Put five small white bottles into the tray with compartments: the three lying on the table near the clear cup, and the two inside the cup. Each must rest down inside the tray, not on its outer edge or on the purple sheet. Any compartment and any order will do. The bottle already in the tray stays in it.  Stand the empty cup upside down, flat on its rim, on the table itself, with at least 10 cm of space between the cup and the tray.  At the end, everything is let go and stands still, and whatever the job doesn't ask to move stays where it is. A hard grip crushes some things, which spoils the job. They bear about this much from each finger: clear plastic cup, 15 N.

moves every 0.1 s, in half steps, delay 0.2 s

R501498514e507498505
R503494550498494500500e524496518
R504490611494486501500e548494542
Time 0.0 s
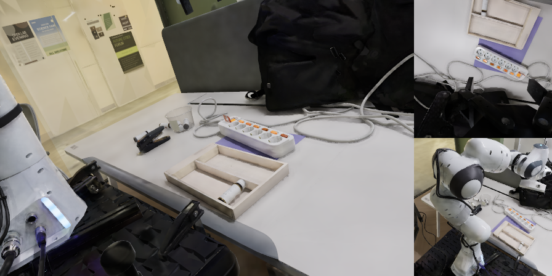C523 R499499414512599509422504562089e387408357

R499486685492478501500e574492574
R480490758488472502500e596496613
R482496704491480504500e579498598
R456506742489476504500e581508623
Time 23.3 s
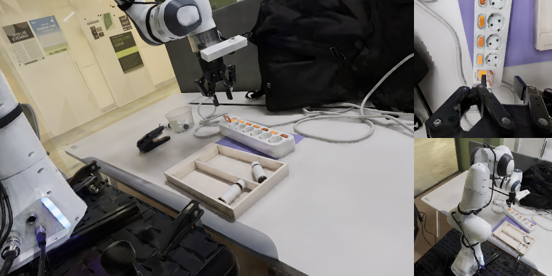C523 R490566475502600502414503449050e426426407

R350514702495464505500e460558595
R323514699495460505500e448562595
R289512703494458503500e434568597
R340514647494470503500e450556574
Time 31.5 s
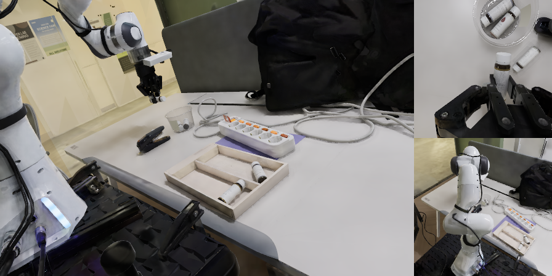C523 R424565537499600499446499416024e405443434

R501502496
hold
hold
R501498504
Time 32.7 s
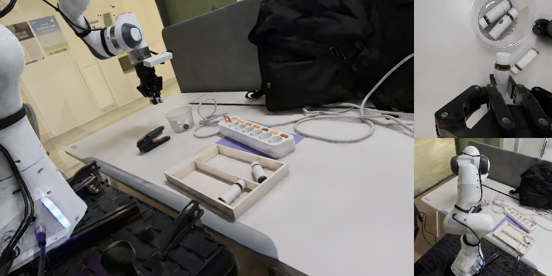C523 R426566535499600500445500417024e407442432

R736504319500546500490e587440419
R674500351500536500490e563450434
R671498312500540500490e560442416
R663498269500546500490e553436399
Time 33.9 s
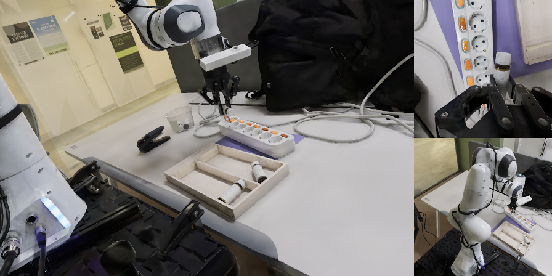C523 R495571447499600500405499469024e429423397

R479490305502538498490e469460418
R476488378502524498490e470472446
R482486446502512498490e475482472
R492486491
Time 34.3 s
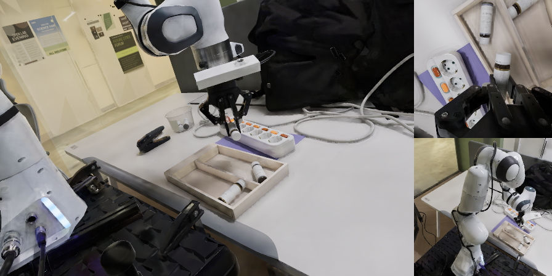C523 R494572411499600500400499492024e428418385

R502488512
R507490515
R509492515
R508494513
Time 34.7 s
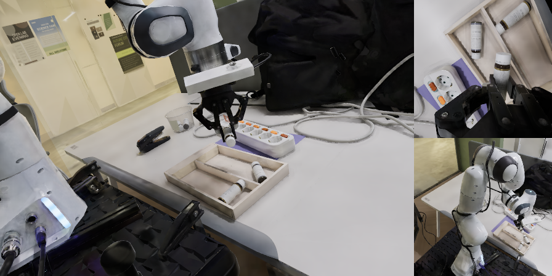C523 R492571408499600500400499493024e426416382

R508496509
R507498505
R507500503
R504502501
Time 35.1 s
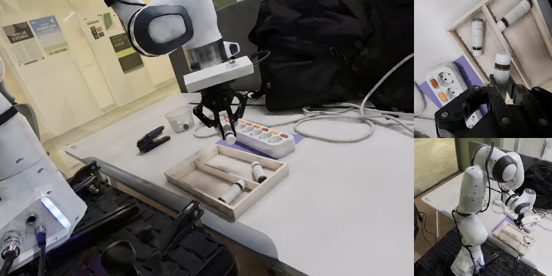C523 R493570409500600500400500493024e425416382

hold
hold
R500504500
R498504500
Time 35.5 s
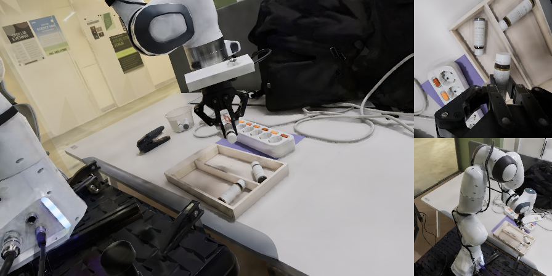C523 R493570410500600501400500493024e425416382

R498504500
R498504500
hold
hold
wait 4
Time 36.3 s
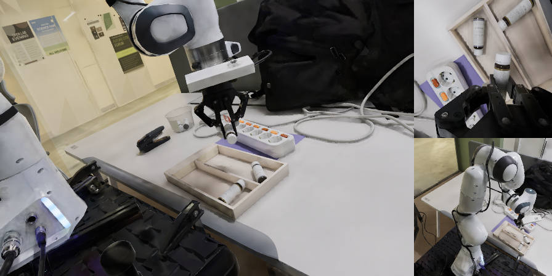C523 R493570410500600500400500494024e427417383

hold
R500520498
R500540498
R502568500
R506590501
R509580503
R509578503
R511574504
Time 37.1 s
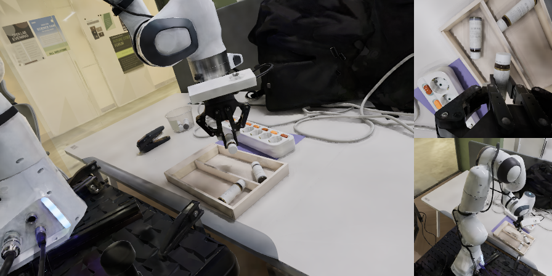C523 R492580409498600500400498494024e433421385

R511568506
R509564506
R509544506
R509526504
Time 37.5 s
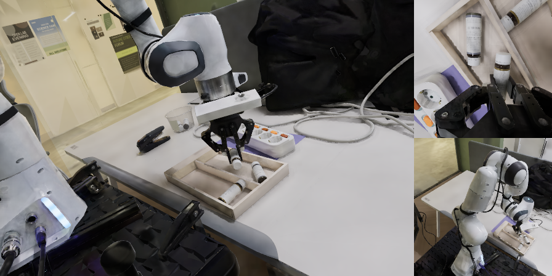C523 R492589409498600499400498494024e441426388

R509510504
R507502505
R507500505
R505500503
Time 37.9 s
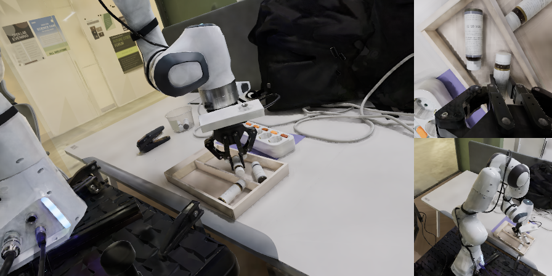C523 R493593409498600499400498494024e444430390

R502500502502500498514
R498500500502500498507
R498500498502498500507
R496500499
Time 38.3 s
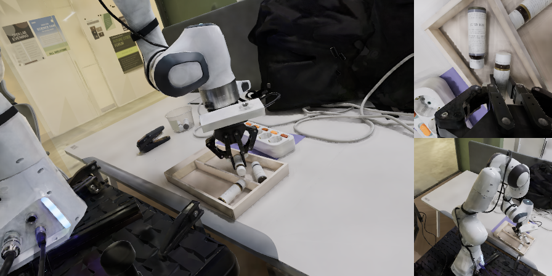C523 R494593410500600500400500494030e444430390

R495500497
R497500494
R499500494
hold
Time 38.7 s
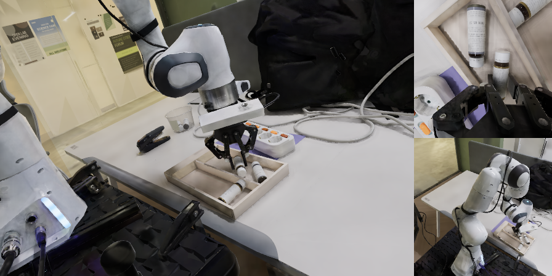C523 R493593410500600501400500494030e444430389

hold
hold
R500472502
R500444502
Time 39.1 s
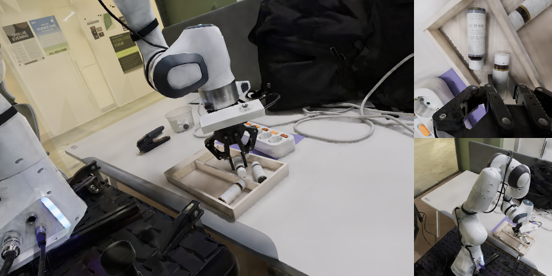C523 R493593409499600501400499493030e444429389

R500406500498502500519
R494374499498502500519
R489368496498502502517
R484374493498502502508
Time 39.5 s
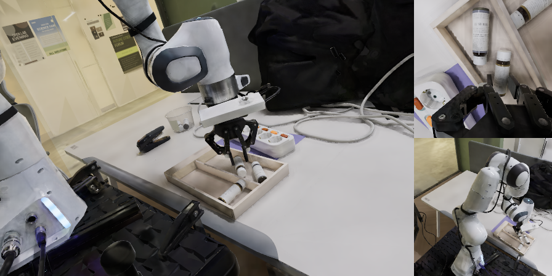C523 R495586410500600501400501493042e439425387

R482412491
R482446491
R482474491
R484488493
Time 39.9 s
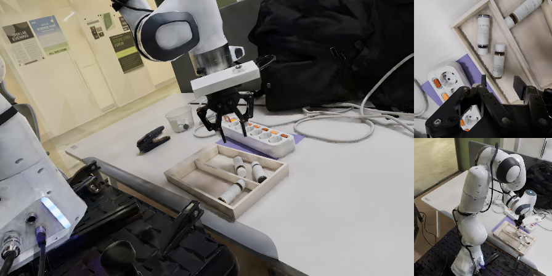C523 R495571411501600502400501493050e429418383

R489492494
R491492496
R495490497
R498490498
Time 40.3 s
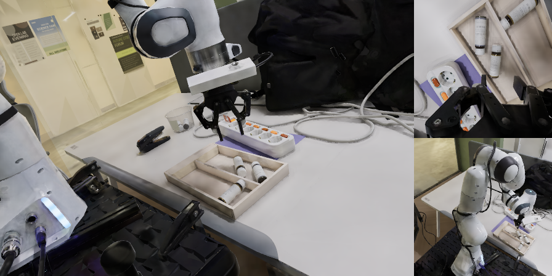C523 R494571410500600501400500493050e427417382

R500492498
hold
hold
hold
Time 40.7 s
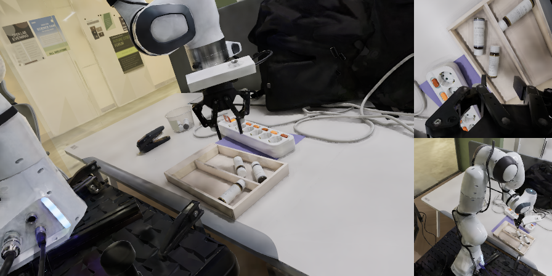C523 R493570410499600501400499493050e426416382

hold
hold
hold
hold
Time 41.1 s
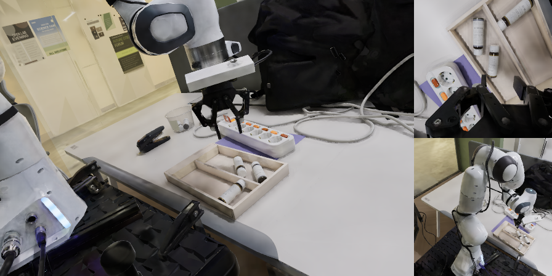C523 R493570410499600501400499494050e425416382

hold
R501502508e503502504
R498502533498498498500e502504512
R494500568497494496500e500506524
R487498610497492496500e501510540
R480498650495488495500e500514555
R466498683495486493500e498520567
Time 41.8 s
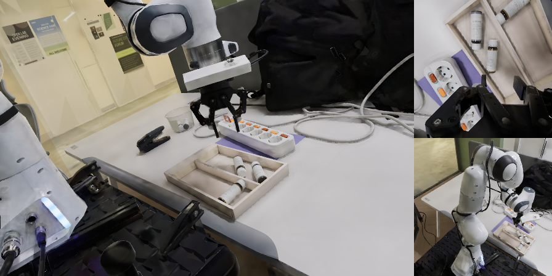C523 R491569417500600500400500493050e424416385

R448502707493484493500e494524580
R425506723494484491500e490530591
R400508734494484489500e481534597
R374510734496484487500e472536601
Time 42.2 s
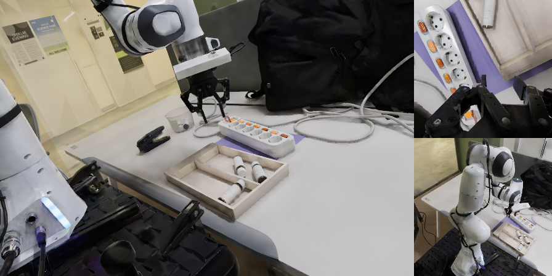C523 R481567447504600499401504486050e420417394

R350510728498484486500e459538601
R332510715499486484500e448538597
R320510697501486484500e441540590
R314510674503488483500e436540583
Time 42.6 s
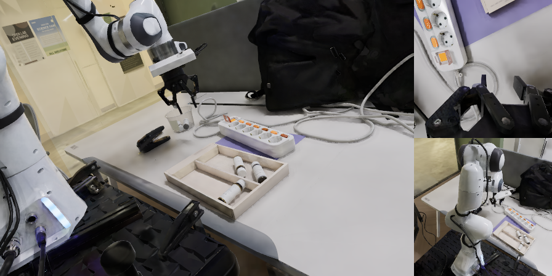C523 R456565482510599500403510477050e412420406

R320510649503488485500e434538573
R333510624506490487500e438536562
R357510599506490487500e445534553
R394512576504494489500e457530542
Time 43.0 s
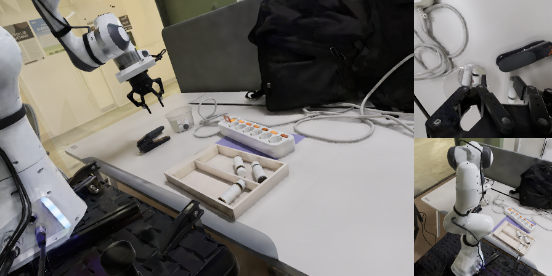C523 R423564506516599504406517472050e402423415

R436514552503496491500e474526535
R477516533501498492500e489522526
R506516521499498494500
R517516513
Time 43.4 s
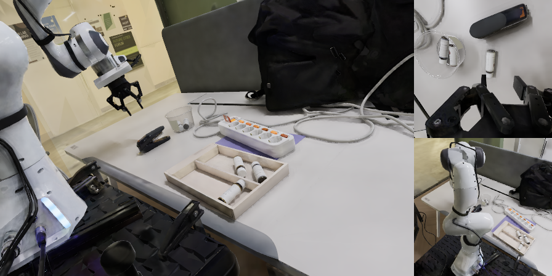C523 R406564514519598508407520470050e395425418

R516516511
R512516510
R510516510
R508514511
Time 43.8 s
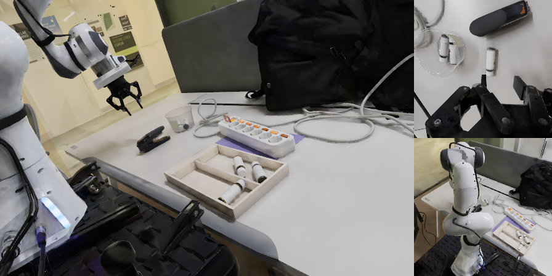C523 R407564514520598508407521470050e395426419

R506510509
R503506506
hold
hold
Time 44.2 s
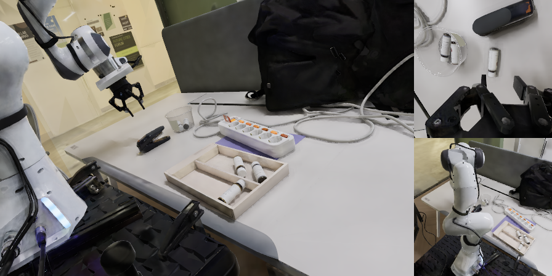C523 R409566516521597507408522469050e396427421

R495496497
R495496497
R497496496
R497496496
R499496496
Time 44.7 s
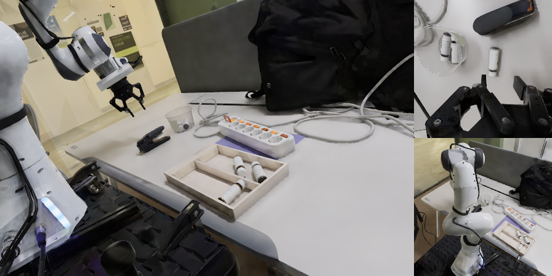C523 R409566516521597507408522469050e396428421

R499496496
R499496496
R499496496
R499496496
R499496496
R499498496
R499500496
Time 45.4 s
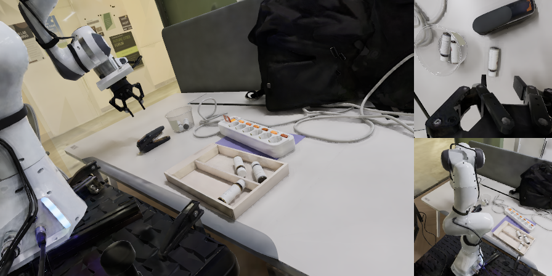C523 R409566516521597507408522469050e396428421

R499500496
R499500496
hold
hold
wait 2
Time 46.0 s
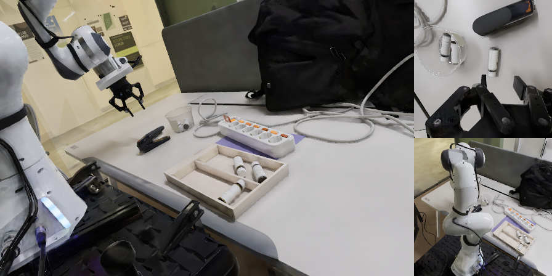C523 R409565516521598507408522469050e396428421

hold
R505522503
R509544504
R516572507
R521596515502502500500
R524604520
R527610528
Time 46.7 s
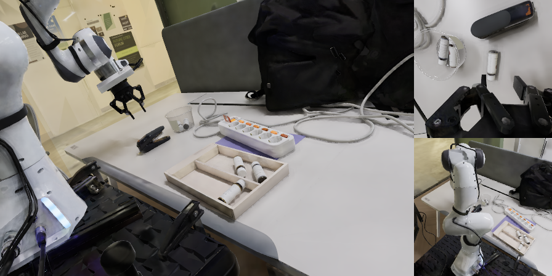C523 R409571514521598506407522469050e396430423

R526610534
R523592537
R523584535
R521576535
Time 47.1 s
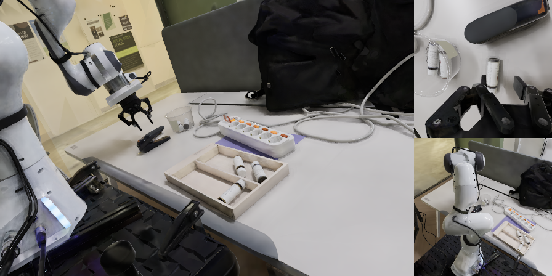C523 R412584513520598505407521470050e398437430

R518556531
R513540528
R511524526
R509516525
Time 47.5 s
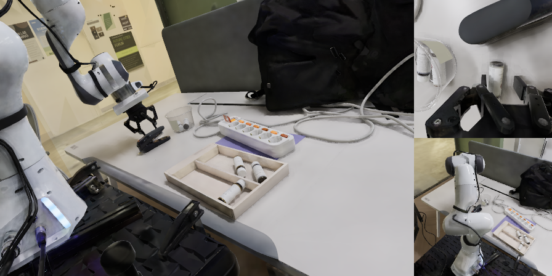C523 R414592515520598505407521470050e398442434

R508514523
R508514521
R507516517
R504514511
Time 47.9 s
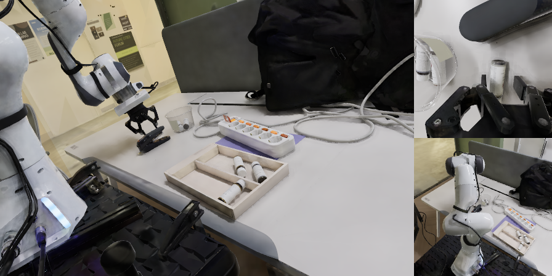C523 R414592516521598506407521470050e398444435

R501508506502500500460
R501502504500500500460
R500500500500500500460
R502500498500500500462
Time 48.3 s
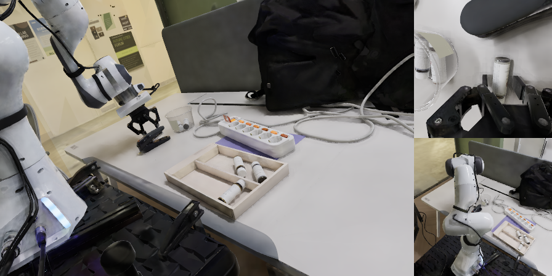C523 R414594518521597507407522470038e398446436

R501500496500500500472
R499498496500500500477
R499498496500500500477
R499498496500500500477
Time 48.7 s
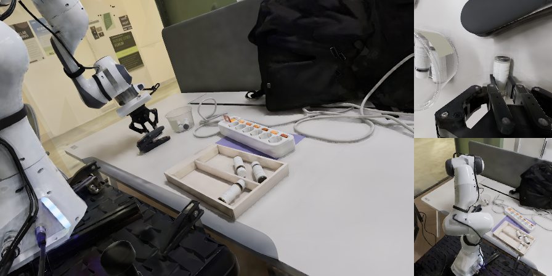C523 R415594518521597507407523470023e397444435

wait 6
R493464493
R484428491
R475384488
R467348484
R463342476
R464350470494502501490
R472398469492502503490
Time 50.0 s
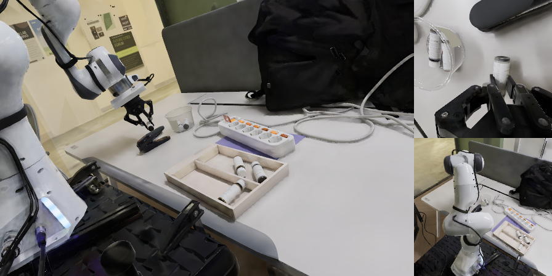C523 R412578519522597510408524470023e396437430

R481442471492500503490
R487476476493498505490
R491492481493498505490
R492494487493498505490
